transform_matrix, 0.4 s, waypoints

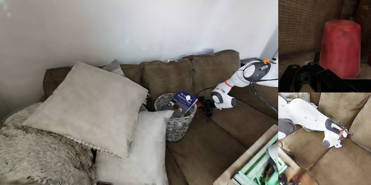R 637 -343 27, 78 -3 -63, 63 11 77, 77. Camera 69 722 832, 69 -45 -56, -51 -86 6
matrix: -0.043 0.628 0.777 0.637 0.994 0.108 -0.033 -0.343 -0.104 0.771 -0.628 0.027; gripper: 0.077

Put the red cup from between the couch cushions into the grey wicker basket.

matrix: -0.053 0.648 0.760 0.655 0.993 0.116 -0.030 -0.344 -0.108 0.753 -0.649 0.011; gripper: 0.075
